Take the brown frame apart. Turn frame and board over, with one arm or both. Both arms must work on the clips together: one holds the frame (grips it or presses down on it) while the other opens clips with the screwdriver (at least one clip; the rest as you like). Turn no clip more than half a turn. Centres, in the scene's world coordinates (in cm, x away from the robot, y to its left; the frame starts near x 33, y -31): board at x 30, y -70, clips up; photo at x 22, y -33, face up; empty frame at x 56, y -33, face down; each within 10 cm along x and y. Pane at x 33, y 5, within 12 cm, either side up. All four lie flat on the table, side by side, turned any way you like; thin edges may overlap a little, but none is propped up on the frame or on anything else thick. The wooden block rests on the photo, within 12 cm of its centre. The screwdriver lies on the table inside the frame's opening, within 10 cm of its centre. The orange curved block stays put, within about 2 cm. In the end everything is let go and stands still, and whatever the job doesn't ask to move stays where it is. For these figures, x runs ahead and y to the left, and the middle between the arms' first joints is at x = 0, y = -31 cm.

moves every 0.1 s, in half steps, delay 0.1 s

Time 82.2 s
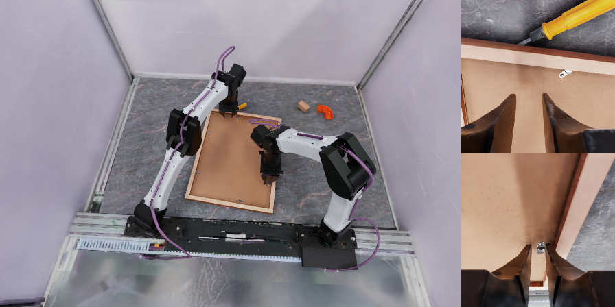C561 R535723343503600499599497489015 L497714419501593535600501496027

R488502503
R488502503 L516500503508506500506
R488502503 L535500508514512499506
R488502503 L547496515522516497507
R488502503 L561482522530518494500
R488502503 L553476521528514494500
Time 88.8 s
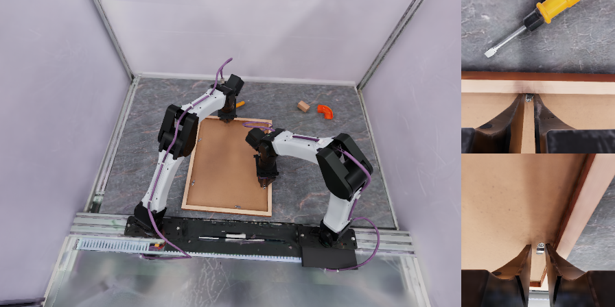C561 R531724341499600497600501502015 L496721417503590543600500495009

R514500501502500494500
R514500501502500494500
R514500501502500494500
R514500503502500494500
R514500503502500494500 L504502498500532500492
R514500501502500494500 L508504498500562500492
R514500501502500494500 L512504497500590500492
R514500503502500492500 L518502501500608498492
R514500503502500492500 L520502503500618496494
R514500503502500492500 L520502503502624496494
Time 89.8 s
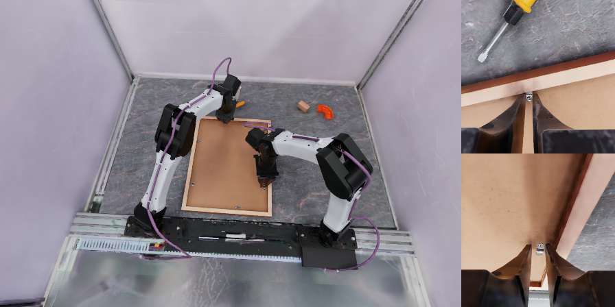C561 R530724341499600497600501502015 L495721416514591538593501463007

R514500503502500492500 L520502503504628494494
R514500503502500492500 L520502501504628494494
R516500503502500492500 L522502503504628494494
R516500503502500492500 L524502505504628492494
R516500503502500492500 L524502507505594490494
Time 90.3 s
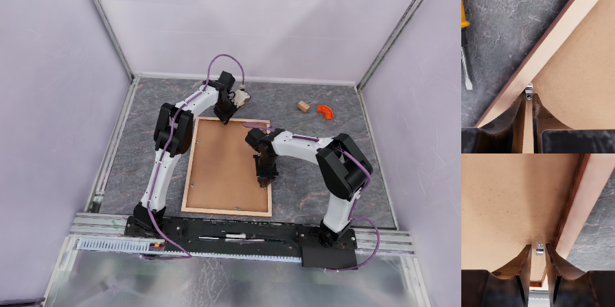C561 R530723341499600497600501502015 L495721414533593518549499413007

R516500503502500492500 L523502511505562488494
R516500503502500492500 L521502513505534486514
R516500503502500492500 L523502517505520486508
R516500503502500492500 L525502519505512486507
R516500505502500492500 L532500530509508483500
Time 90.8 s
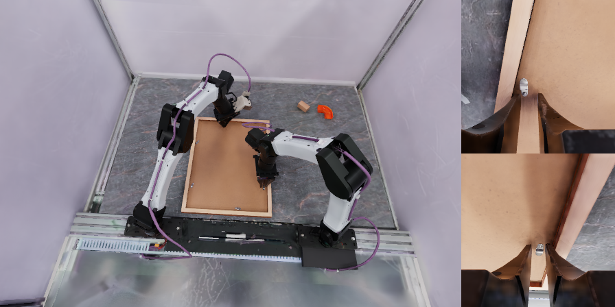C561 R530723340499600497600501502015 L494722411535594504520497402016

R516500505502500492500 L534500528509506483500
R516500505502500492500 L532500526509504485500
R514500505504500494500 L525500523509502487500
R512500505504500494500 L519474519510500491500
R512500505504500494500 L511448513508500496500
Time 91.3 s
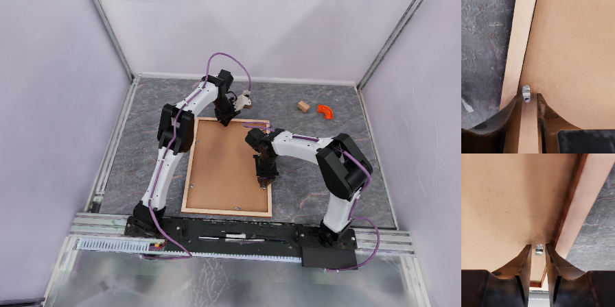C561 R530724341499600497600501502015 L496722412540592503518495402015

R512500505502500494500 L500422504508502502500
R512500505 L488400497508504506500
R512500505 L448408463504512526510
R512500505 L414420431501520544510
R512500505 L384428411502526560515
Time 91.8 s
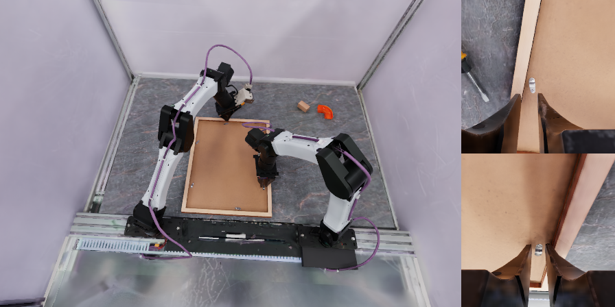C561 R530724341499600497600501502015 L494714412537593501513496401024

R512500503 L372420405506532566509
R510500503 L383442419509530558508
R510500503 L394474432511528549500
R510500505 L407514445510520539500
R510500505 L420536463514516533500
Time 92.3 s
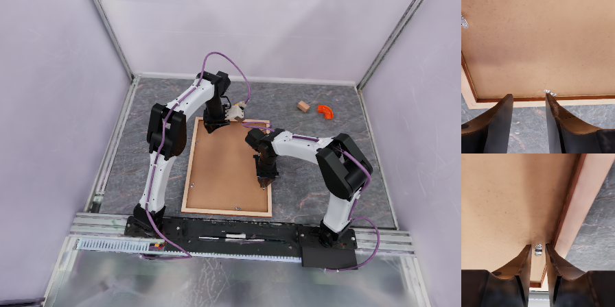C561 R530724341499600497600501502015 L476713393508599491497492400034

R510500505 L447516491519512521500
R510500503 L469486512523508513500
R510500505 L486460527524504507500
R510500503 L489452523522502505500
R510500505 L487452513516502507500
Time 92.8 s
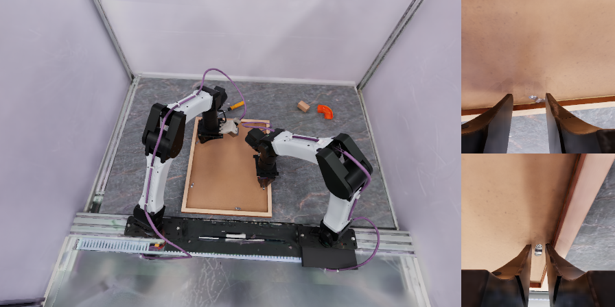C561 R530724341500600497600501502015 L471720391502600493493493401034

R510500505 L485454509514500507500
R510500505 L486460505512500507500
R510500503 L490470501506500506500
R510500503 L492488494
R510500503 L496502492
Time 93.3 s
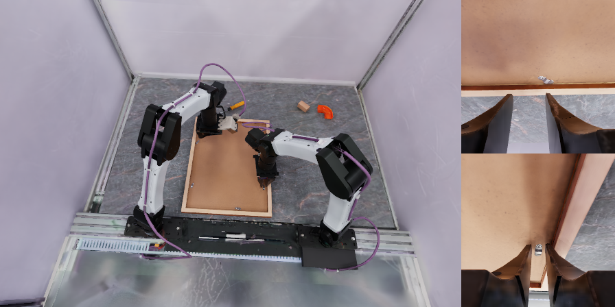C561 R530724341500600497600501502015 L469714393500600501492501400034

R510500503 L498508492
R510500505 L500508494
R510500503 L502508496
R510500503 L502506496
R510500503 L502506498
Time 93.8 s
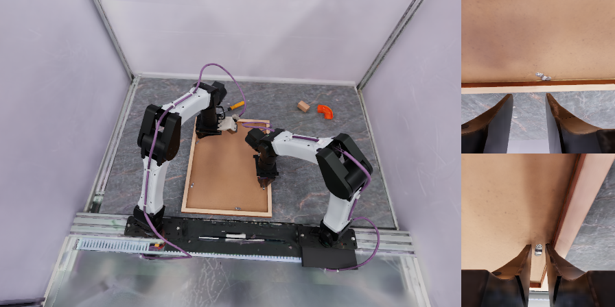C561 R530724341500600497600501502015 L469713392498600500492500400034

R510500503 L502506498
R510500505 L502506500
R510500503 L502506500
R510500503 L502506500
R510500503 L502506500
R510500505 L502506500
R510500503 L502506500
R510500503 L502506500
R510500503 L502504500
R510500503
R510500503
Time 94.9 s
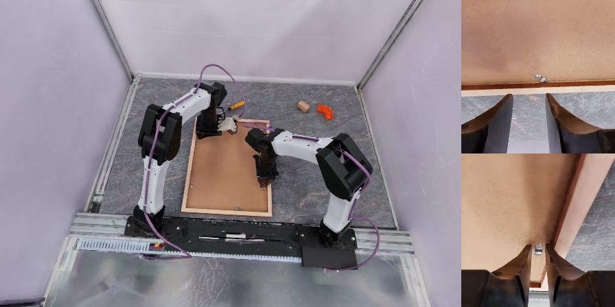C561 R530724341500600497600501502015 L469714392498600499492499400034

R510500503
R510500503 L496510494502498500500
R510500503 L489520487502494500500
R510500503 L483528481502492500500
R510500505 L483522483504490498500
R510500503 L490506497508492496500
R510500503 L494496506512492495500
R510500503 L499492510512494493500
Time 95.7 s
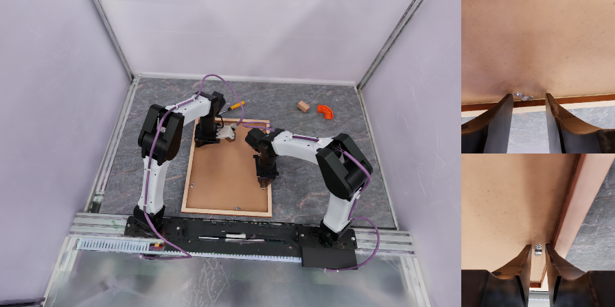C561 R530724341500600497600500502015 L466722387496600494494494400034

R510500503 L496498508512494495500
R510500503 L496498508510496495500
R510500503 L498504508508496496500
R510500503 L496508508506496498500
R510500503 L496514508506498498500
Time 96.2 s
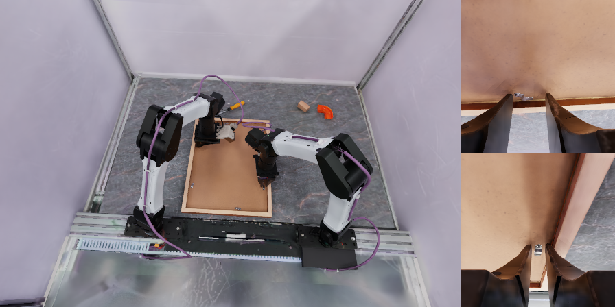C561 R531724341500600498600500502015 L467722387497600497495496400034

R510500503 L496514506506498498500
R510500503 L496514504
R510500503 L496514506
R510500503 L496514506
R510500503 L496514506
R510500503 L496514506
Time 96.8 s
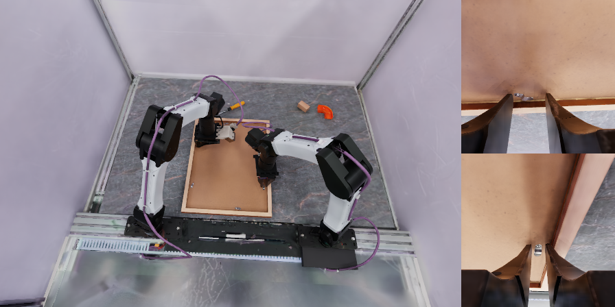C561 R531724341500600498600500502015 L467722387498600497495497400034

R510500503 L496514506
R510500503 L494514506504498498466
R510500503 L496514506504498498466
R510500503 L496514500500498498478
R510500503 L494514492
R510500503 L494514494
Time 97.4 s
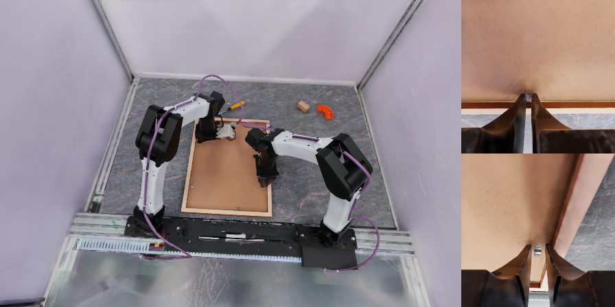C561 R531724341500600498600500503015 L467722389498600500496500400006

R508500504 L494514494
R508500502 L494514494
R506500502 L494514494
R506500502 L494514494
R508500502 L494514494
R508500502 L494514494
R506500502 L494514494
R506500502 L494514494
R506500502 L494514494
R508500502 L496516494498480500496
R506500502 L496518496498462500496
R506500502 L496518498498444500496
R506500502 L496518498496434498496
R508500502 L496518498496428498496
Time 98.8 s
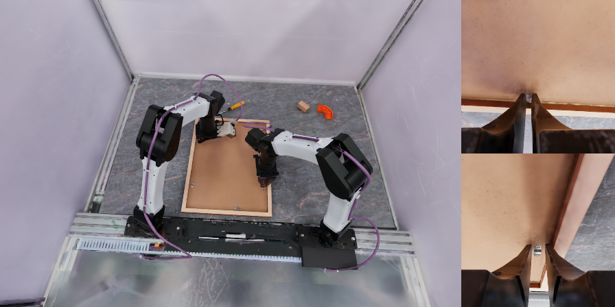C561 R531724341500600498600500503015 L467722389499600501513501401006

R508500502 L496518498496426498496
R508500502 L494518498496424498496
R506500502 L494518498496422500496
R506500502 L494518496494442500496
R506500502 L494518494494462500496
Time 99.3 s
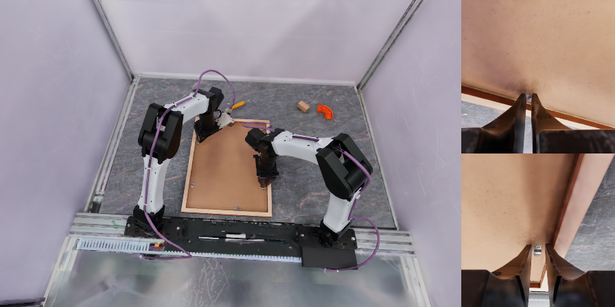C561 R531724341500600498600500503015 L468722390499600502551502414005

R508500502 L494518492494478500496
R508500502 L493518490494486500496
R506500502 L493518490494490500496
R506500502 L493518490494492500496
R506500502 L493518490494492500496
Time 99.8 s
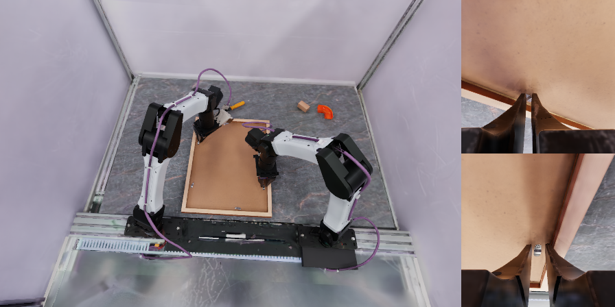C561 R531724341500600498600500503015 L468722391499600502556502417005

R508500502 L493518490494494500496
R502500500500500498500 L498512494494494500514
R496500498 L502504500494494500508
R496500498 L502502500494494500507
L498498504496494502500
R498472506500498500500 L496470502
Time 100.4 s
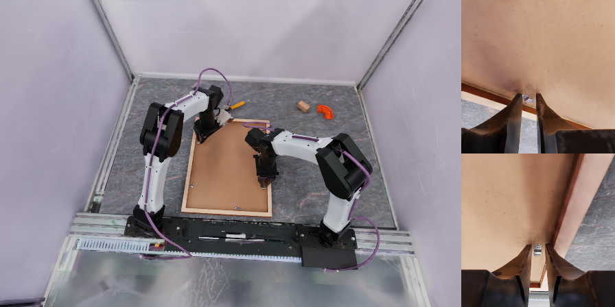C561 R531724341500600497600500503015 L468722390499600500557500418014

R499446512500496500500 L496444502
R501438554500480500507 L494418502
R499436588498466504507 L494404502
R501448616496454506513 L490410469503512486505
R507458618492448506509 L486416437506526474505
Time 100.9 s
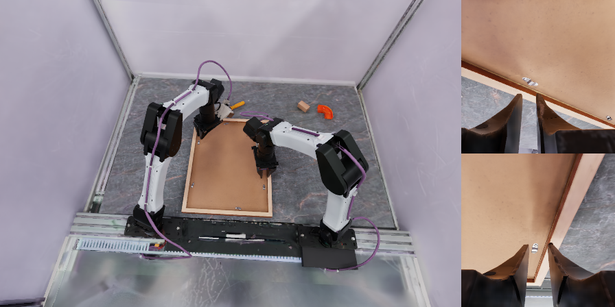C561 R531717351504600501599496512022 L469715391499600499558499418014

R506464602490434507511 L484428399511546455512
R501464588490422507506 L494432392520560439508
R497472558492410508500 L502444400528568426513
R496480536490404509500 L510458403529574422508
R497488522490400509500 L514476407530574424511
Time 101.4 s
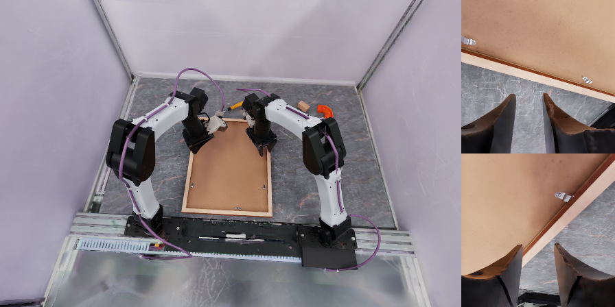C561 R533716373505600500587495549034 L464705367524597495534487407030

R493490524493398510500 L518488403528574426506
R488492531495398512500 L519510413524564436505
R486492533495398512500 L519526421523554445500
R480492537497396514500 L518538429521544453500
R478494537495396514500 L516544433522538459500
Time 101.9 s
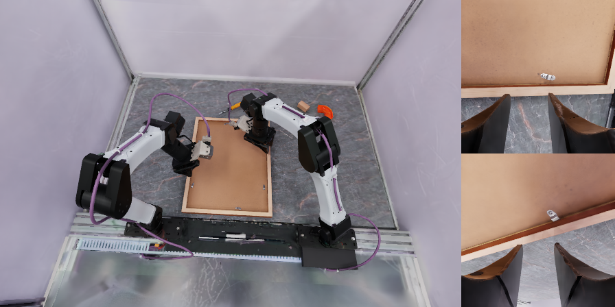C561 R536718378508600499539498592034 L463710344555582486493488401039

R475490526497424514500 L516524461520526469500
R473488518497452516500 L515504491519518477500
R472484508499476516500 L517490513517510483500
R470482504499488516500 L513490515513506487500
R470482502499494516500 L509490510509502489500
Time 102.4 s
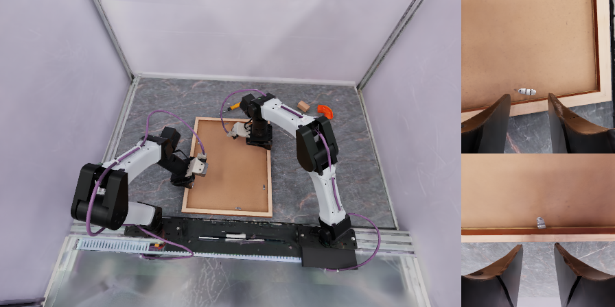C561 R537719381508600498509501600034 L464714338561577484482494402039

R470482502499498516500 L508490508507502490500
R474484500499500514500 L506492506506502492500
R478490495499500512500 L504494502504502494500
R485494491497500510500
R490494493498500506500
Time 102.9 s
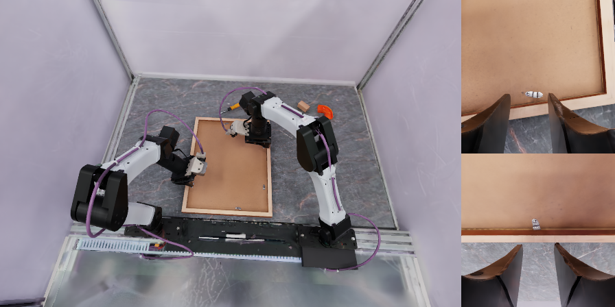C561 R535717382504600499507501600034 L465712340565575486480499402039

R494494494
R498494496 L498504496
R500494498 L498504498
R500494498
R500494498
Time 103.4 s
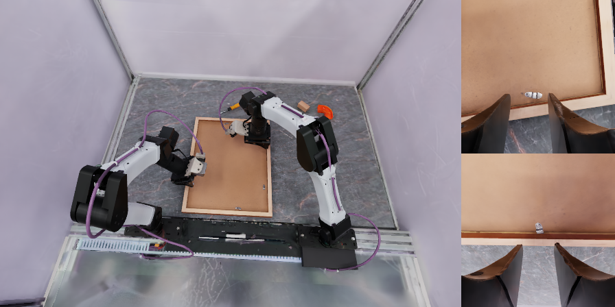C561 R533718382502600498507502600034 L465712339565575486480499402039

R500494498
R502494500
R502496500
R504498500
R504502500
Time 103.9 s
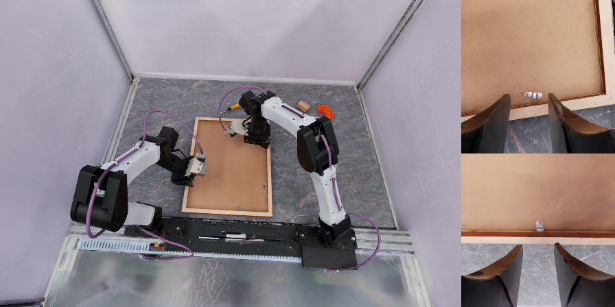C561 R533716382502600499506501600034 L465712339565575486480499402039

R504504500
hold
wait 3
R496512502 L498516496500504502500
R490522505500502500500 L496528494500508502500
R488526505 L496532492500510502500
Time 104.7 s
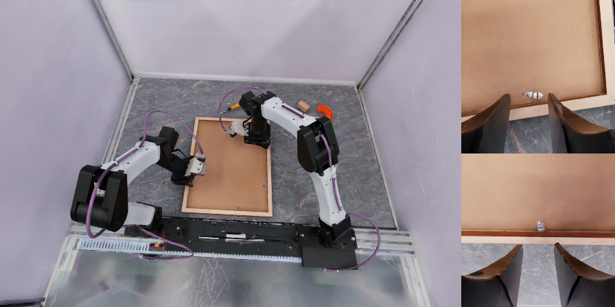C561 R533717381502600498506501600034 L465714339565575485479499402039

R488532503 L496532494500508502500
R490536501 L498528498504508500500
R492540500 L498526500504506500500
R494540498 L498520500
R496542498 L498518502
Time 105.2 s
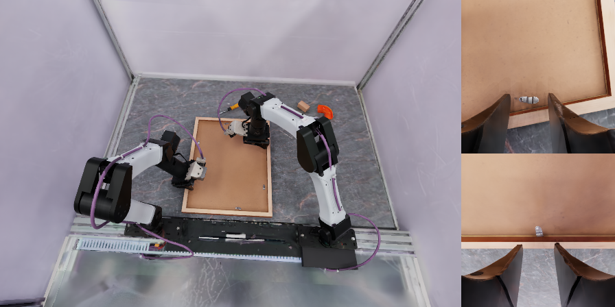C561 R532718382501600500507500600034 L464719338564575482476498403039

R496546496 L500518502
R498550496496502496500 L500522500
R498548498496502496500 L500520498
R498544498496502496500 L500512500
R498540496494502496500 L498512498
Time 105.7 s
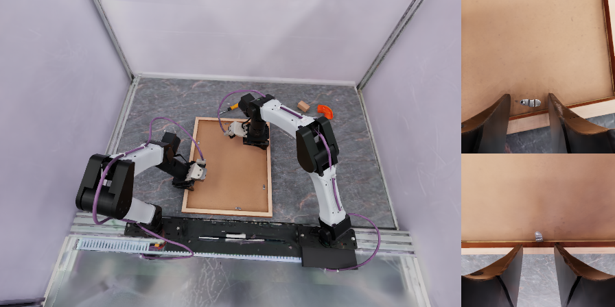C561 R532720382501600501507499600034 L465721339565574483476499403039

R498538496494502496500 L498512496
R500538494494502496500 L496512496
R500534496494502496500 L496512496
R498518498 L496512496
R498508500 L496512496
